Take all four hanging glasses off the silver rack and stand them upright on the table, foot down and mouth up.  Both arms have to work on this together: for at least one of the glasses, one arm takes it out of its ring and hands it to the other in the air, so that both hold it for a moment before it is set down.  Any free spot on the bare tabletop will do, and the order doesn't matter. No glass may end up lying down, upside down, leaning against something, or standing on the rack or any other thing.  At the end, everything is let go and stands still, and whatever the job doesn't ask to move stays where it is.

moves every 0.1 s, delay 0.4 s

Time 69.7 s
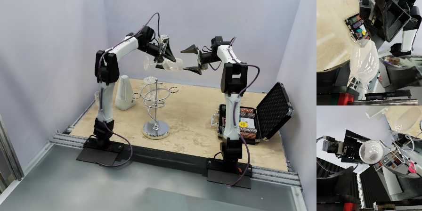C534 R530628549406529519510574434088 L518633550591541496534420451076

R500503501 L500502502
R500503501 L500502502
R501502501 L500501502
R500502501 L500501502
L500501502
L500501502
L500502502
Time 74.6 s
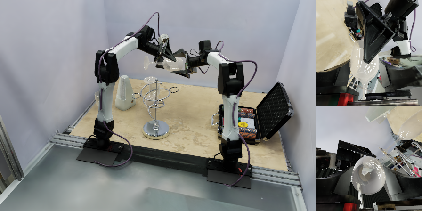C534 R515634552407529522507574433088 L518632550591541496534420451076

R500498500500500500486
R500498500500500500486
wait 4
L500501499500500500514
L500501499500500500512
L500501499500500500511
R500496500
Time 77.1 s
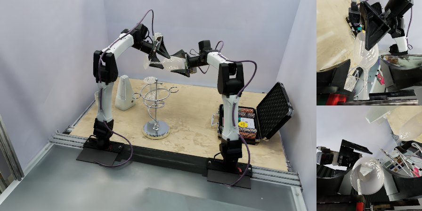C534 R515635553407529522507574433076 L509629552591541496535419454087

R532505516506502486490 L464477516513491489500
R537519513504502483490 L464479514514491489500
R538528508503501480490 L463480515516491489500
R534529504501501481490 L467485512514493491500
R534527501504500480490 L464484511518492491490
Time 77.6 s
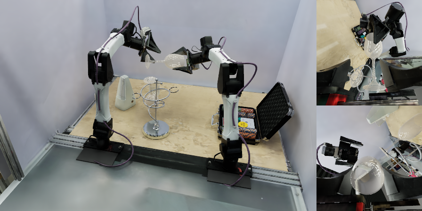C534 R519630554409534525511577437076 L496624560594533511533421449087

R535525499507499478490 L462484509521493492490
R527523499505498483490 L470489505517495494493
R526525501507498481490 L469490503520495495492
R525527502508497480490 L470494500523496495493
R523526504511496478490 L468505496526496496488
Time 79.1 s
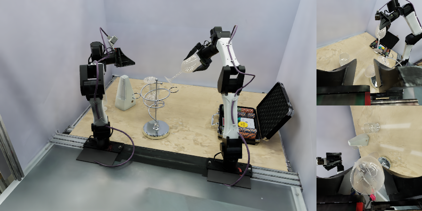C534 R541640559439566543563574476076 L465635559594498535532465412051

R507509497512493481490 L512536484518508503492
R508511498512493481490 L513539483517508503494
R508508501509495485490 L509526489512505502500
R508510501509495484490 L509523487512505502493
R509512500509495483490 L510525486512505502493
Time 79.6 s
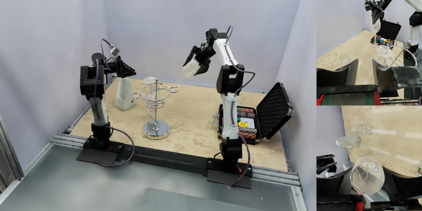C534 R541646558448573545577563487076 L468645551597495524524489403039

R509515496510494481490 L513534482511507501495
R509516491511492478490 L514538481506507501500
R511517490514491476490 L514537482503506500500
R514521487515490474490 L512526488501503500500
R517525486516489473490 L510517494501501499500
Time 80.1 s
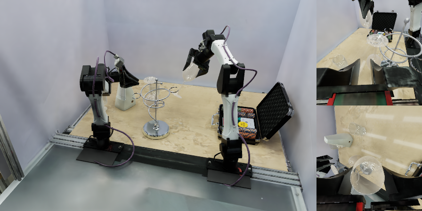C534 R542650556456576548586551498076 L473656544599496512513505401030

R520528487517490472490 L505510502
R522530488519490471490 L502508504498497499500
R522528492519492474490 L500507506496496499500
R521523497518494478490 L500506506496496499500
R516519505515497484490 L500506506495496499500
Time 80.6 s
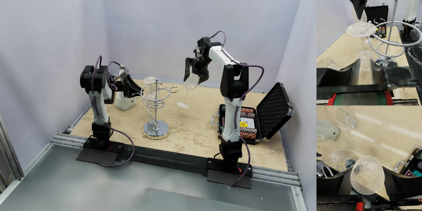C534 R544659547468580551595529514076 L478666536600498502502510400030

R512518510511499489490 L500505506495496499500
R508515511507500492490 L500504506496496499500
R506515509504500494490 L500503505497497499500
R506514506503500495490 L500501504498498499500
R505515504501500495490 L500500502
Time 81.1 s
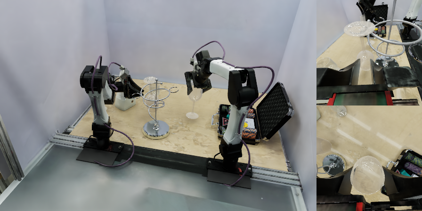C534 R548671539478577560596506526076 L478667536600498502502511401030

R506516502500500495490
R505511503501500495490
R506512502500500495490
R506513501500500495490
R506514500499500495490
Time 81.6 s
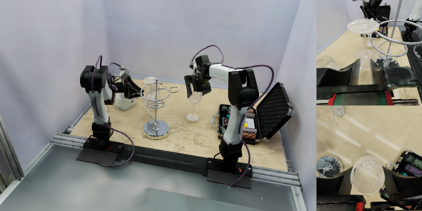C534 R548675540479576562596504527076 L478668538600497505505507400030

R506515500499500495490
R506512501500500495490
R506509502500500495490
R506508502500500495490
R506506502500500495490
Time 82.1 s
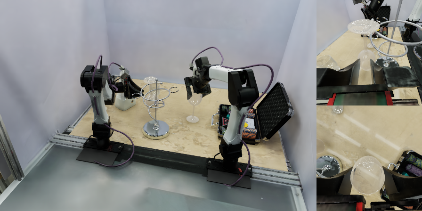C534 R549678539479576562596504527076 L478668538600497505505507400030

R506506502500500495490
R506507502500500495490
R505506502500500495490
R504506502500500496490
R503506501
R502506501
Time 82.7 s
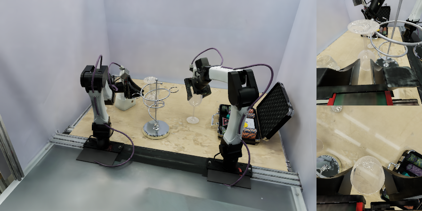C534 R549679539480576561596504527076 L478668538600496505505507400030

R501505500
R500504500
R500504499
R500504498
R500504497
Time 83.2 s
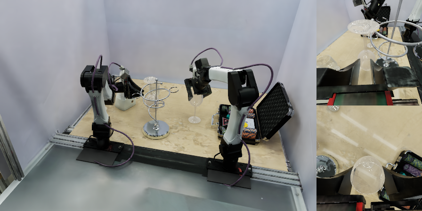C534 R550679539482576562596500527076 L478668538600496505505507400030

R500504497
R500504497
R500504497
R501504497
R500503497
R500503497
R500503497
R500503497
R500503497
R500503497
R502501500500501500514 L504500503499498500494
R503498504502501499513 L507501506498497499494
R503501500500501499511 L516499507499497499494
R502498497499500500500 L523494509502497499500
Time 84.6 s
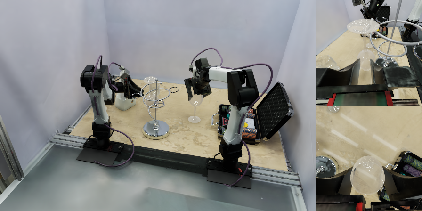C534 R550679540482576563596500527076 L478668537600497505505507400030

R502491495 L528490507504498499500
R502486494500500500500 L530485508507498499500
R503475491 L524484508508498498500
R503466490 L518484507508498498500
R502462494505500502500 L510486508507497498500
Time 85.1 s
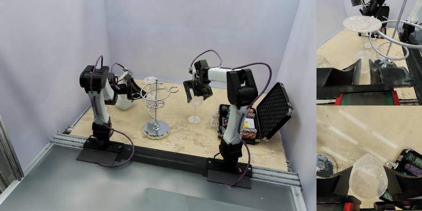C534 R550682539484578560596499527088 L482670537600497503503501400023

R500453500509500503500 L506486509507497498500
R499450504511500503500 L504486508507498498500
R499452505511500503500 L503486507506498499500
R499455505511500503500 L503486507506498499500
R499458506510500503500 L503486506506498498500
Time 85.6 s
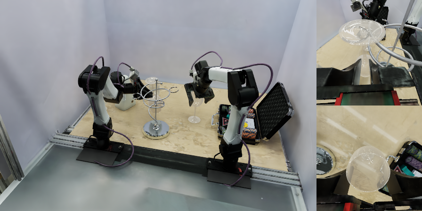C534 R552683532486584553596499527088 L491670536600497501501503400023

R498461507510500503500 L502487505506498498500
R498461508511500503500 L501491504505499499500
R498461509511500503500 L500492502504500499500
R498460509512500504500 L500494501503500499500
R497459510512500504500 L500498500
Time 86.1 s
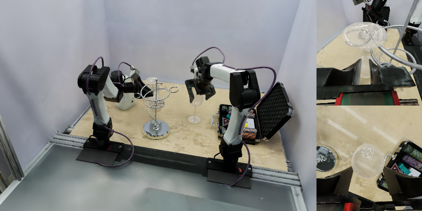C534 R553677531485583554596499527088 L491669537600497502502504400023

R498462509512500504500
R497464509511500504500
R498466509511500503500
R498467509511500503500
R498467509511500503500
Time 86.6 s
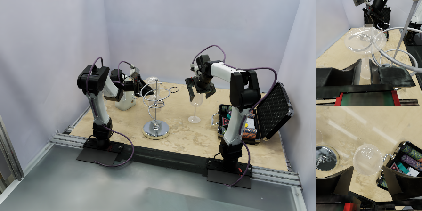C534 R553675531485582555596499527088 L492666538600496503503508400023

R498467509511500503500 L500502499
R498470508510500503500 L499502499
R498479506507500502500 L499502499
R499492504503500501500 L500502499
R499502504 L500502499
